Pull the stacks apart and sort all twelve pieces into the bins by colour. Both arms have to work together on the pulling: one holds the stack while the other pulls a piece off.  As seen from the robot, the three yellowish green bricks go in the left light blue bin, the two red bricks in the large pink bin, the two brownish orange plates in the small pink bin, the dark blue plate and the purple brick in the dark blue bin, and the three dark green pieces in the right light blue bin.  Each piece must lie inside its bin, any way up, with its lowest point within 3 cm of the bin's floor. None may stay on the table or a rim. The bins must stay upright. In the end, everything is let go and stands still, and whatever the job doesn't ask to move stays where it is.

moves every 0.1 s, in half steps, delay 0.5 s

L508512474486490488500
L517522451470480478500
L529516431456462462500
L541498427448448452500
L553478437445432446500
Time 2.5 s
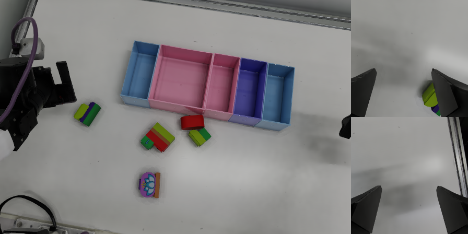C575 R622658285528568567594494466088 L424669312486572568599505515089

L561476438441422445500
L565488437435412448500
L569498436432406452500
L567512447435410462500
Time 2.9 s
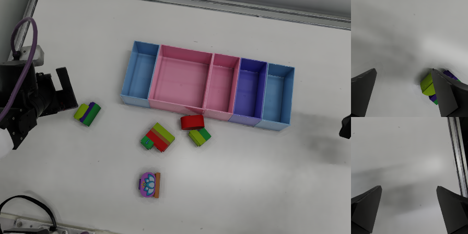C575 R622658285528568567594494466088 L426672304487583554596497528089

L564522459441418471500
L549522474455442483500
L537518488468466491500
L523504492483482495500
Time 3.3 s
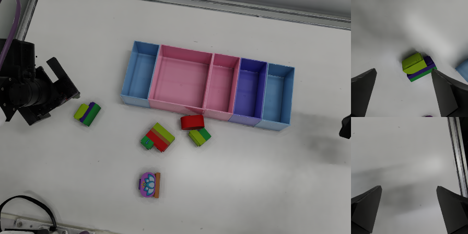C575 R622658285528568567594494466088 L433669299493596527576487564089

L515492496491492497500
L514488496495496497500
L512486496
L512488496
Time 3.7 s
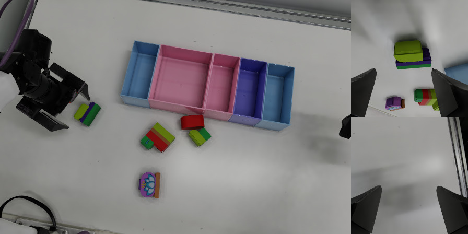C575 R622658285528568567594494466088 L440675296499600503551498586089

L510488496
L510488498
L506492499
L504496497
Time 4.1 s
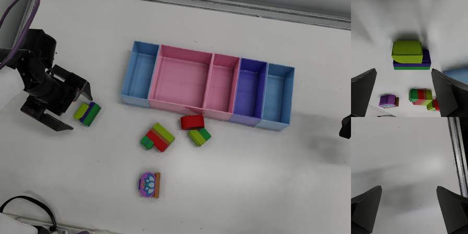C575 R622658285528568567594494466088 L441675295500600501548500588089

hold
hold
hold
hold
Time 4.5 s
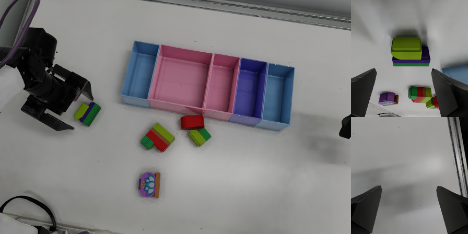C575 R622658285528568567594494466088 L442674296501600500548500588089

hold
L500506512502502502500
L502512524504504501500
L504530536506506501500
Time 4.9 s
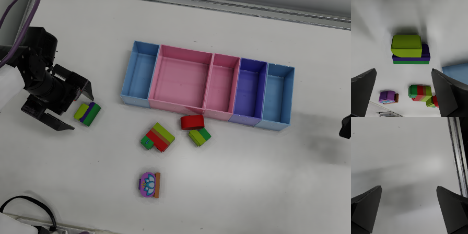C575 R622658285528568567594494466088 L442673295501600499547500588089

L505546546508506501500
L503558532506504501500
L501560520506504499500
L499546506504504499500
L499540492498504500500
L496530490
L497524492
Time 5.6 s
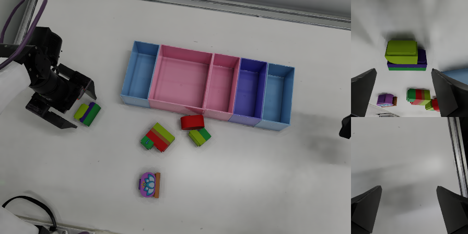C575 R622658285528568567594494466088 L443679298501600498548502588089

L497518492
L497516492
L497514492
L497514492
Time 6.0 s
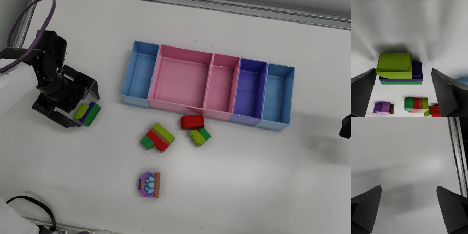C575 R622658285528568567594494466088 L443683299501600499548501588089

L497514492498504500460
L497510494500504500460
L497506496500502500460
L498502498500500500460
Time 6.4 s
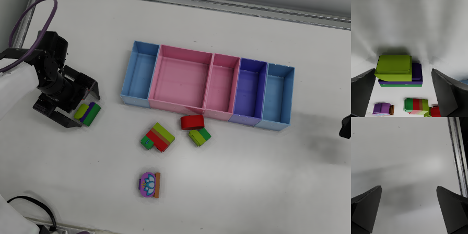C575 R622658285528568567594494466088 L443684299501600499548501588089

L498502498500500500460
L498502498500500500460
hold
hold
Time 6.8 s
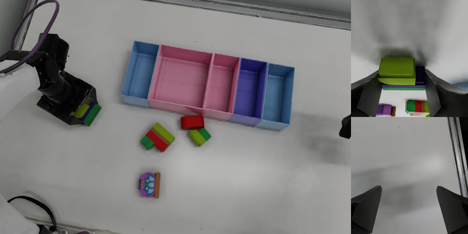C575 R622658285528568567594494466088 L443685298501600498550501587063

hold
hold
R479500495494478489500 L497490484494498501490
R458498490489456480500 L497478470488498502490
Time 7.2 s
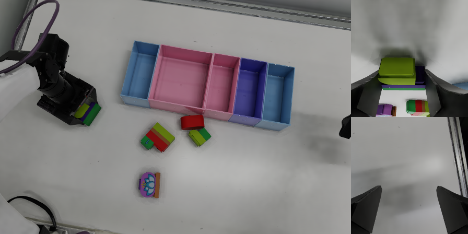C575 R622658285528568567594494466088 L443685298501600498550501587063

R409488486484422462500 L500438462484498499490
R366470485484394452500 L505400457481496497490
R334450488491374443492 L535362466483492484490
R326442487497368440492 L565334486494486475490
R324448485502368439488 L614338488493482459490
R323456483504368439493 L651358472486478448490
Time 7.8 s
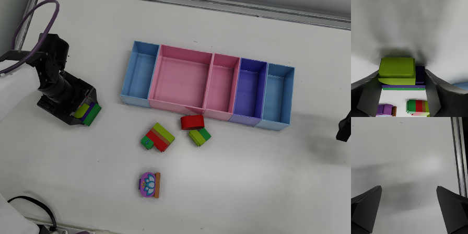C575 R618661284523571566597487480088 L443685297501600496550503586063

R321460482513368439490 L673382456473478442490
R321458482519368440494 L681396451464476441490
R319452480527368443490 L679402453458476442490
R317448480532368446493 L680410457453476445490
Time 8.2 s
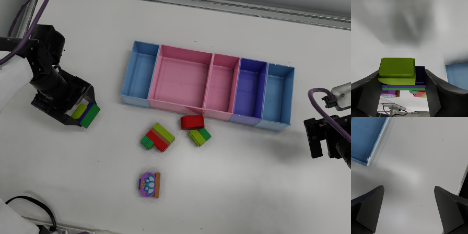C575 R591653284498569572584462539079 L449670295509599491549504587063

R313442483541368453494 L669430457448480454490
R312432487546366458500 L661444458447484460490
R317436495547380466500 L622456466459490472490
R325446497544394473500 L585464476471494482490
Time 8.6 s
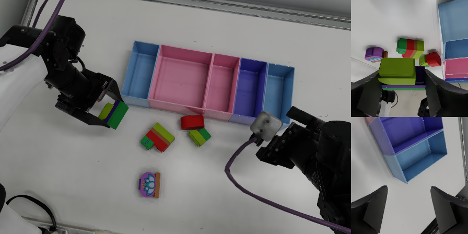C575 R562649281471570565530442576068 L474658289534592482546501589063

R350468501534422484500 L547466491482494489490
R374480510523446494500 L526464500489492492490
R413492512514468500500 L514464502491492493490
R439494514509482503500 L512466500491494495490
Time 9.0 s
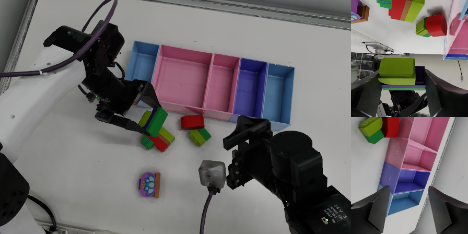C575 R534643278448569551469429564062 L498655282550579465545512589063

R463482510509490505500 L512466500491494495490
R473472510509492507500 L512466500491494495490
R477466510509494509500 L510470500493494495490
R480466511507494507500 L506482497493496497490
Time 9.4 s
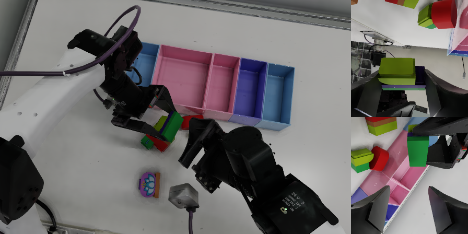C575 R515645277440570539445429543062 L502655281552576461545514588063

R479468509507496507500 L501492496
R479470509507496507500 L502496498
R483476507505496507500
R488486504503496506500
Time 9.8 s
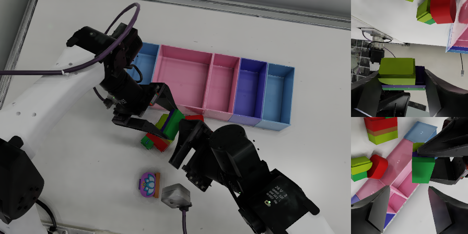C575 R513646278439570537443429542062 L503652282554575461543515589063

R492492501
R496496501
hold
hold
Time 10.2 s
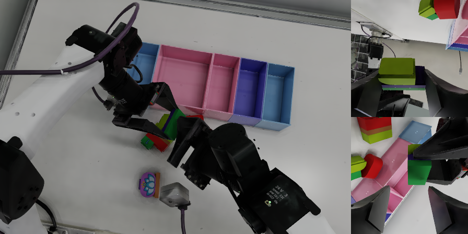C575 R511643279438568539444427539062 L503651281555573460542517589063

hold
hold
R497502505
R491502506498502502500
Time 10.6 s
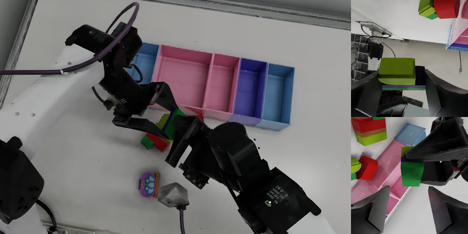C575 R510642279436567538445426538062 L503651281555573460542517589063

R481508511497500505500
R474512512495500505500
R475514510495500505492
R481514505494500503492
R490508500494502503494
R494500499
R496498499
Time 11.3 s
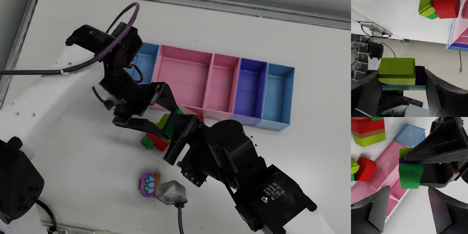C575 R508643280435567537445425538062 L504651281555573460542517589063

hold
hold
hold
R500502498498502500460
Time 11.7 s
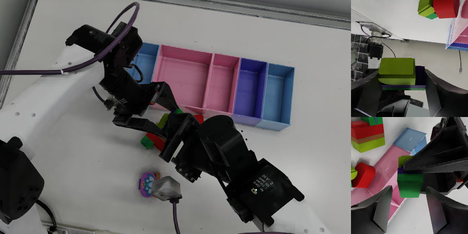C575 R506645281435567536445426539055 L504651281555573460542517589063

R500502498498502500460
R500502498500500500460
R500500500500500500471
R500500500500500500471
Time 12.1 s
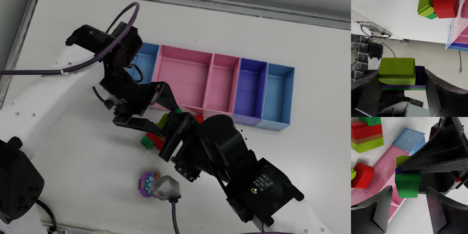C575 R506645281435567536446426539055 L504651281555573460542517589063

R500500500500500500471
R504498499
R508494497
R515486496
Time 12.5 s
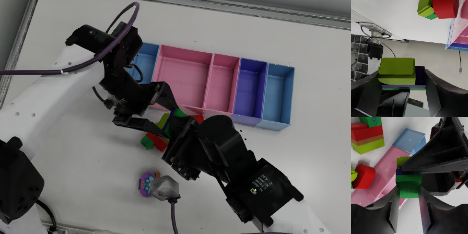C575 R506645281435567536446426540031 L504651281555573460542517589063

R525478492
R537470488
R544460483
R546456481
R544458483 L492504503
R537464488 L487508506503500506490
R531466493 L483510509503498508490
R529468493 L483510509503498508490
R526472496 L489504506
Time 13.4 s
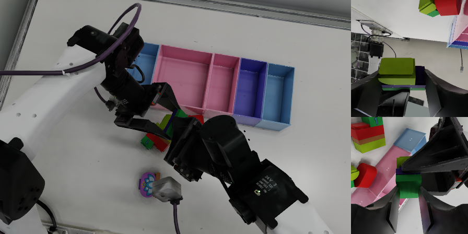C575 R508644280434567534446426541031 L505649280557571458544517588063

R520482497 L504496497
R520486497 L509494493
R516486497 L509492493
R510488498 L509492493
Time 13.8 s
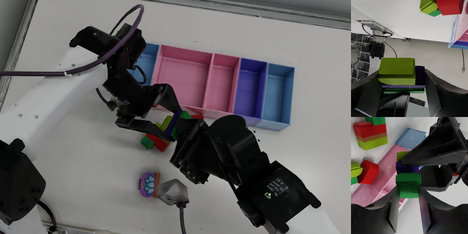C575 R510641279434567534447426541031 L504651281554574460543517589063

R504494497 L509492493
L509492493
L509494493
L507494493
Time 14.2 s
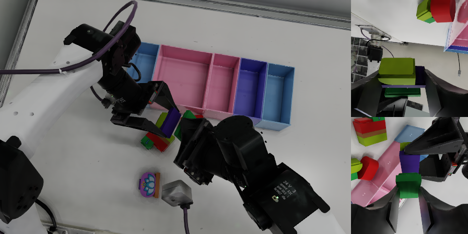C575 R512640279435567535446426541031 L502652282553575461542517589063

L505496495
hold
hold
hold
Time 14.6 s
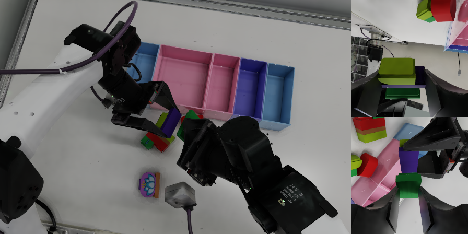C575 R513639278435567535446426540031 L503651282554574461542517589063

hold
R518518501483508497490
R537534502467518495490
R577548524444536493490
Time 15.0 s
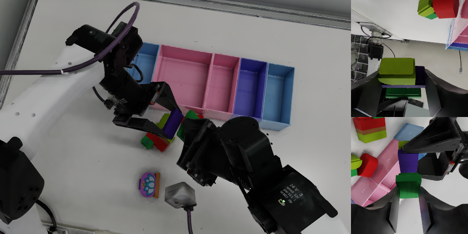C575 R513639278435567535446426540031 L504651281555573460543517589063

R606568542424552492490
R634578554412564492490
R647580546408570494490
R652572527407572501490
R652566512408572505490
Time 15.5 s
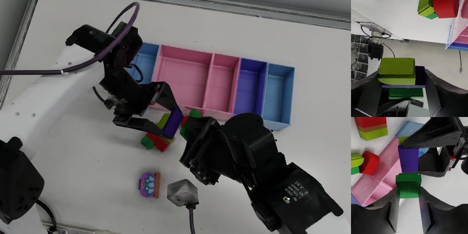C575 R517638280437569535448429548031 L504651281555573460543517589063

R651558521421570511490
R649554533435570514490
R625570525449556512490
R601584514461542510490
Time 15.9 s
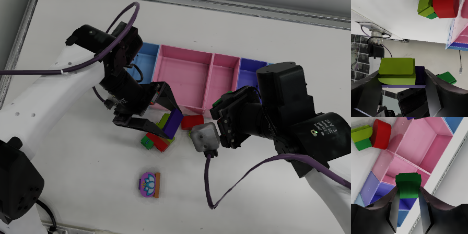C575 R539644296449581529471452582031 L504651281555573460543517589063

R551606500473524508490
R518618499483512507490
R492616485483504507490
R486614476483502505490
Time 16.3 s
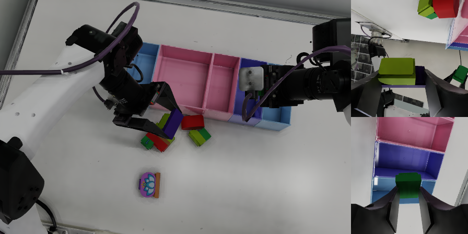C575 R566649307454585526506474596031 L504651281555573460543517589063

R486594474483502505490
R487578470482502503490
R486556478485500504514
R487546480486500504514
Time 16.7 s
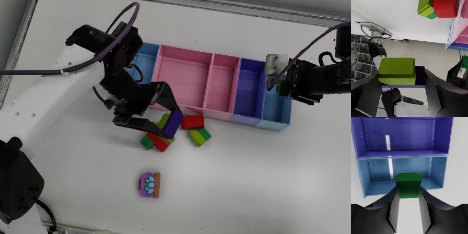C575 R575661308455586524517482597031 L504651281555573460543517589063

R487542480485500504513
R487540480486500502500
R488540478484500503500
R488540478486500502500
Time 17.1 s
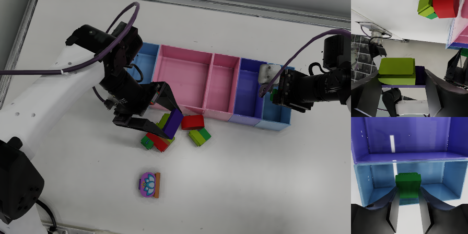C575 R574668306455587521517485597031 L504651281555573460543517589063

R489536480486500502500
R489526481490500502500
R491510491
R495500495
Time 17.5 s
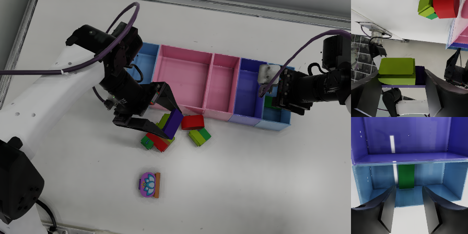C575 R574669306455587521517485597043 L504651281555573460543517589063

R500496500
R502494502
R502496502
R502496502
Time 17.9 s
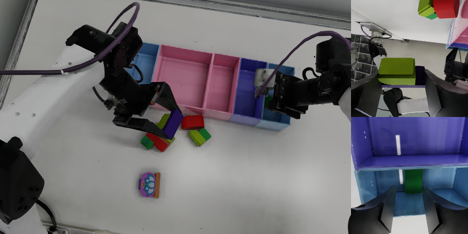C575 R573674304454587516517492598043 L504651281555573460543517589063

R502496502
R502496502
R502496502
R502496502
R500496502
R500496502
R500488490496500501500
R499480480492500501500
R498450488498498500500
R496418503508494499500
R474388514529480493500
R452368520547468489500
R403368499566448481505
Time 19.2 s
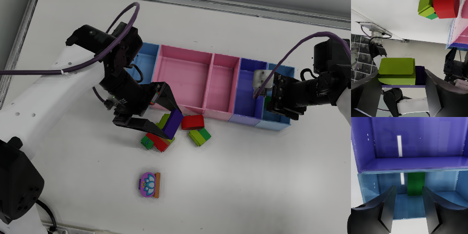C575 R573674303454587515517492598043 L504651281555573460543517589063

R368382482577434478505
R348406463581428475510
R347414468583428477507
R352416471586432482511
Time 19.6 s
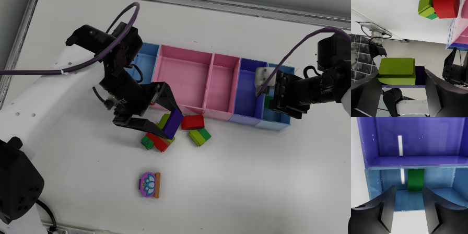C575 R571665304453587518513487598043 L504651281555573460543517589063

R352414471589436486507
R356418470584444493506
R358420470579450498500
R382452482559464499500
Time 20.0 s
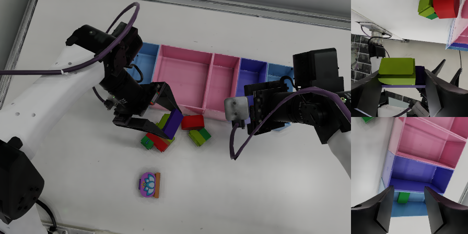C575 R546651293450582527477458588054 L504651281555573460543517589063

R404482493542476497500
R442506507526490496500
R466520516515498496500
R487520522509502494500
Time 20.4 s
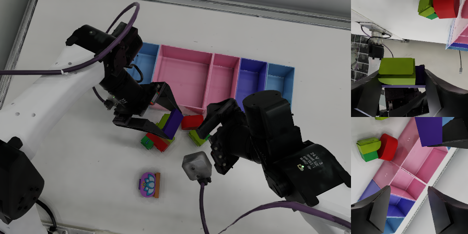C575 R521642282441573533450434556061 L504651281555573460543517589063

R495516521507504495500
R499506520509504494500
R499500518510504496500
R499500518510504496500
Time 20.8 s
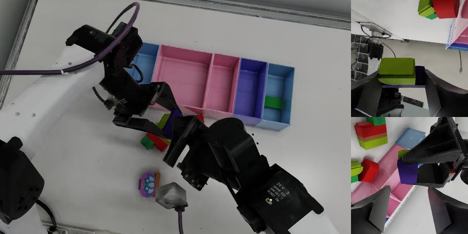C575 R508641278435568534445427541061 L504651281555573460543517589063

R499500518510504496500
R499502516508502497500
R500502510506502497500
R501500506
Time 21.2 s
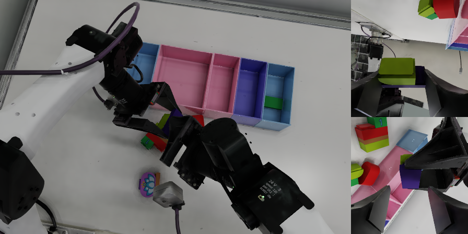C575 R508643278436569534444428541061 L504651281555573460543517589063

hold
hold
hold
hold
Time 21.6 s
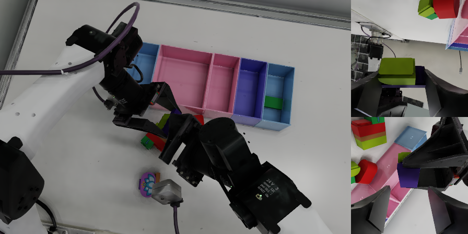C575 R508644280437569537444428540061 L504651281555573460543517589063

R494500501501500504500
R488500504499500506500
R481508507499500508500
R477518508495500509500
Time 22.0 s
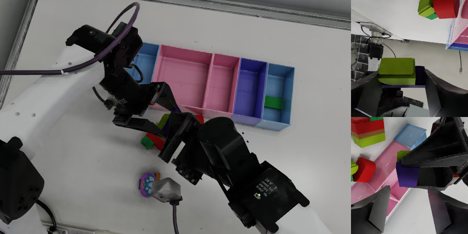C575 R508643281438568538444427539061 L504651281555573460543517589063

R479524505493500507493
R484528501490500504493
R489518496492500503494
R491510493493500505500
R493504493495500505500
R495504495495500505500
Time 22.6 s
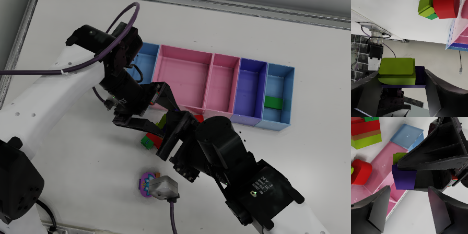C575 R506645282437567539445426538060 L504651281555573460543517589063

R495504495495500505500
R495504495495500505500
R495504495494500503460
R497502494494498503460
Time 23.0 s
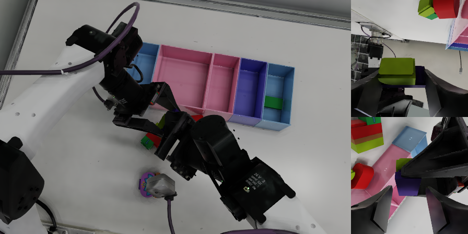C575 R505646283437568538445426539055 L504651281555573460543517589063

R497502496496498503460
R497500496498498502471
R498500498498498500471
R498500498498498500471
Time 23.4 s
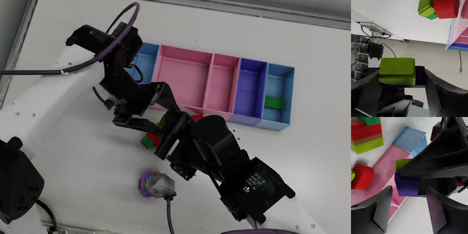C575 R505647282436567538446426540043 L504651281555573460543517589063

hold
hold
hold
hold
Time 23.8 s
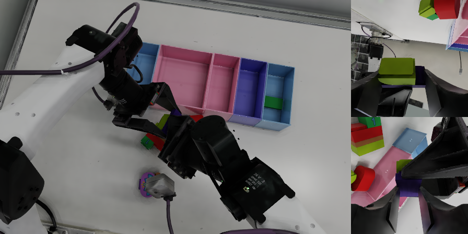C575 R505647282436567537446426541031 L503651281554574460542518589063

L500500502502500500527
L500498502502500500527
L500498502502500500525
R503494504
R506490509506504499490
R506488509506504499490
R506488509506504499490
R506488509506504499490 L496502501502502500500
